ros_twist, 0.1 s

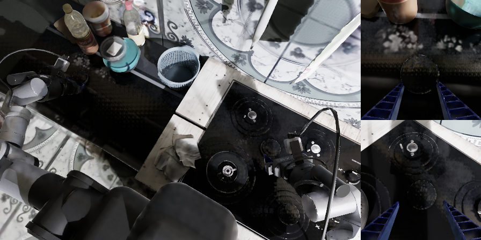R 430 -196 63, 47 45 -76, 70 -72 0, 82. L 343 645 -84, 64 5 -77, 7 -100 0, 60. Camera 115 3 959, 27 15 -95, 50 -87 0

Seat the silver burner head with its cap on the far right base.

right_twist: {linear: {x: 0.024, y: 0.016, z: -0.105}, angular: {x: 0.00, y: 0.00, z: 0.00}}
right_gripper: {position: 0.082}
left_twist: {linear: {x: 0.010, y: -0.031, z: 0.116}, angular: {x: 0.02, y: -0.01, z: -0.04}}
left_gripper: {position: 0.047}
